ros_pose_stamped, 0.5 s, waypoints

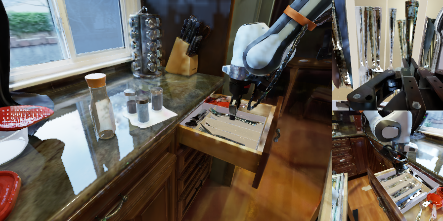R 441 -37 -43, -1 -1 -100, -21 98 0, 7. Camera 209 605 321, 61 -63 -47, -72 -69 0
pose: {position: {x: 0.4413, y: -0.0367, z: -0.0431}, orientation: {x: 0.107, y: -0.994, z: 0.003, w: 0.003}}
gripper: {position: 0.0073}

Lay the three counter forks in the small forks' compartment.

pose: {position: {x: 0.4449, y: -0.0359, z: -0.1190}, orientation: {x: 0.091, y: -0.996, z: 0.002, w: 0.000}}
gripper: {position: 0.0000}
